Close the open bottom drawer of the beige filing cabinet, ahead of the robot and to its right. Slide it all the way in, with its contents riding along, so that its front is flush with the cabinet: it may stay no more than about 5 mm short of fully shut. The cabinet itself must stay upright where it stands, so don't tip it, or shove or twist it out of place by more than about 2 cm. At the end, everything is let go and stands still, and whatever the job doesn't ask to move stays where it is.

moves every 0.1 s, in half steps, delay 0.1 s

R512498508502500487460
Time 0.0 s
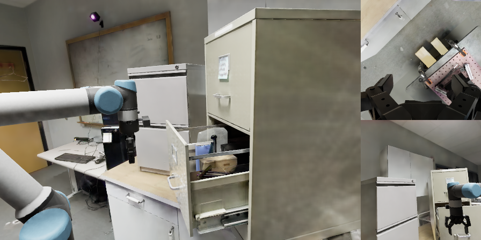C512 R447578431497600498525499403085

R526498514507500475460
R556496530511502455460
R581494543516502443490
R600494552517502432460
R614492559518502425460
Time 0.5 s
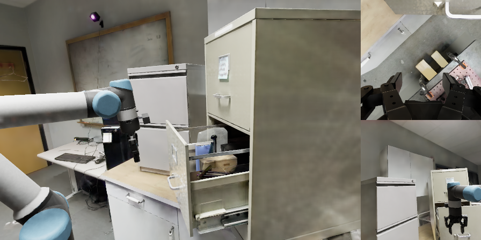C512 R455577435517599503524499403045

R620492562520502423460
R624490561520502423460
R615492553518502436463
R604494544514502447475
R579498531509502465490
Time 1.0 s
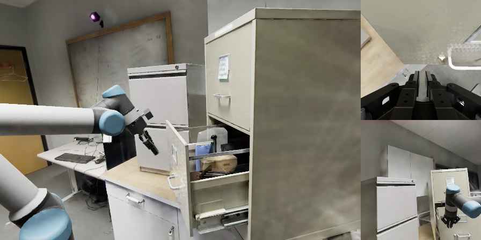C512 R473575444552584512523500403005

R558502520505500479495
R540504512501500489500
R529506509
R524508506
R522506504
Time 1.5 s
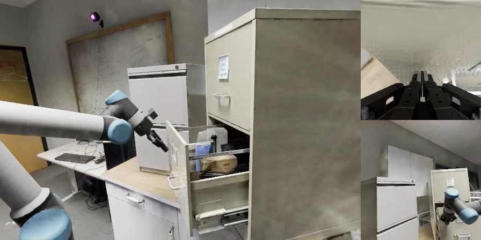C512 R481575447560579514523500403001

R528504504
R535504506
R552504510
R569504514
R590504519
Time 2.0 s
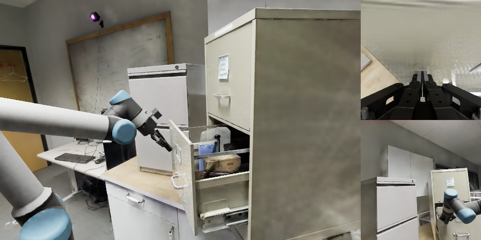C512 R486575448560579514523500403001

R606504523
R620504527
R629504527
R633504529
R634504530
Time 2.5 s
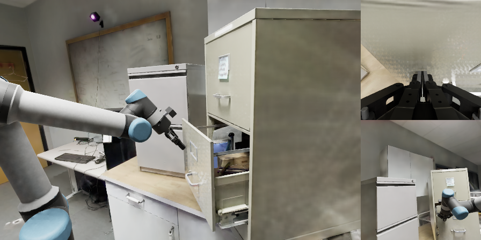C512 R503575452560579514523500403001

R633504529
R630506529
R616506525
R604506523
R580506517
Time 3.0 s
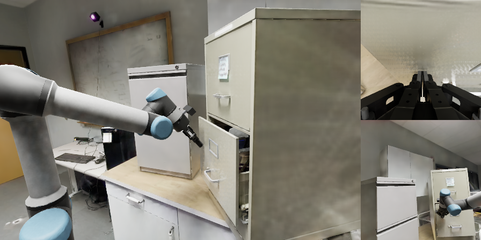C512 R521575456560579514523500403001

R560506513
R539506508
R522506504
R513506502
R507506499
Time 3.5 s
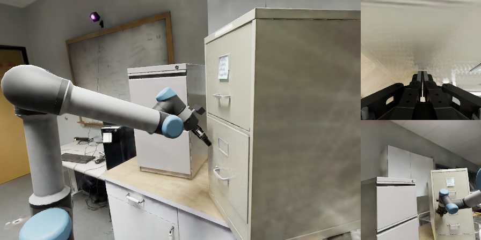C512 R528575458560579514523500403001

R504506499
R501506499
R501506499
R501506499
R504506499
R506506500
R508504500
R508504500
R508504500
R508504500
R508506500
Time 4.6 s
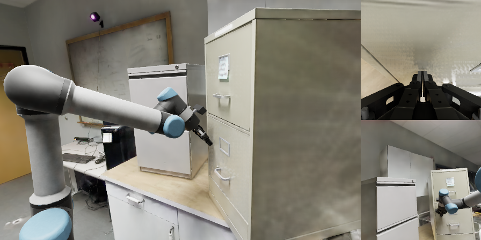C512 R529575458560579514523500403001

R508506500
R508506500
R508504500
R508506500
R500500500
hold
R499500499
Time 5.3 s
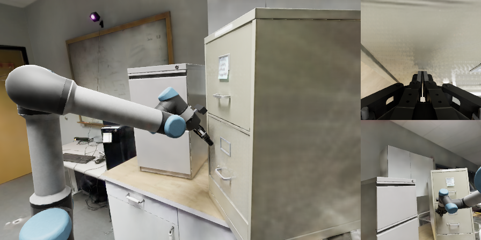C512 R530575458560579514523500403001

hold
hold
R483496496500500500540
R469490493500500500540
R436480485500500500540
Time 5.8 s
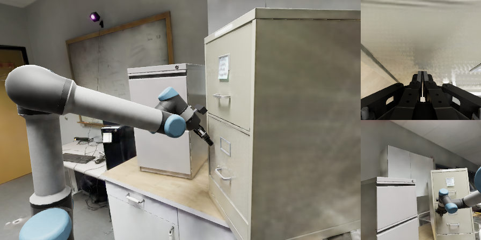C512 R530575458560579514523500403001

R408472478500500500540
R385468474500500500540
R374464470500500500540
R385470474500500500540
R402476478500500500540
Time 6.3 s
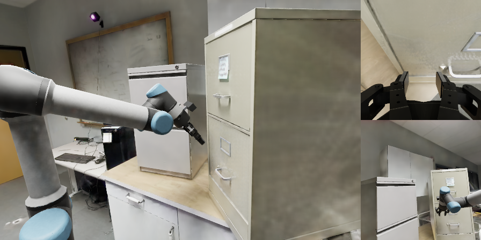C512 R515570455560578514523500403048

R432486483499500501537
R455492489499500501524
R475498493499500501510
R486502496
R492504497
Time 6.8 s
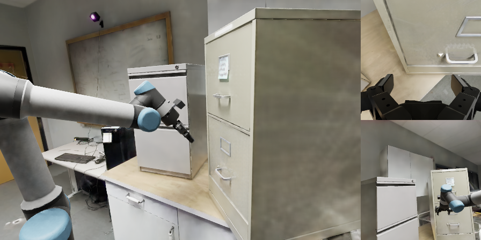C512 R508567453560578514523500403085

R493504498
R494504500
R497504500
hold
hold
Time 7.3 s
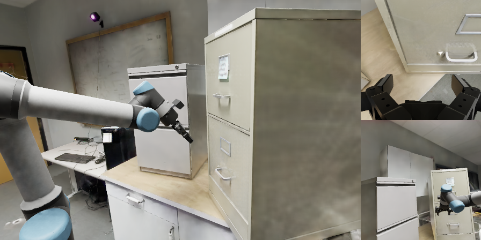C512 R507568453560579514523499403085

hold
hold
hold
hold
hold
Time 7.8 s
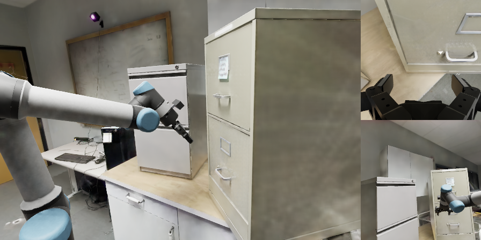C512 R507568453560579514523499403085

hold
hold
hold
hold
hold
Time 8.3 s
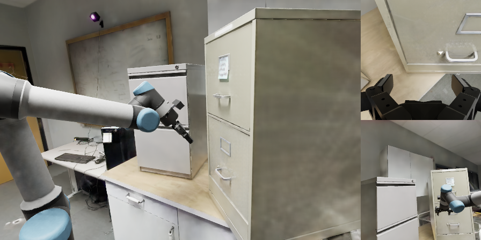C512 R507568453560579514523499403085

hold
hold
hold
hold
hold
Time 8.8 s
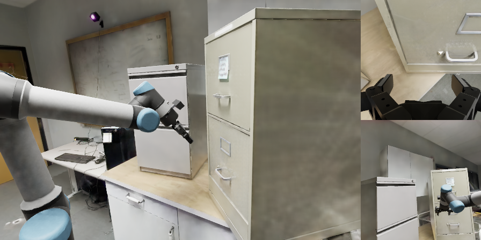C512 R507568453560579514523499403085

done
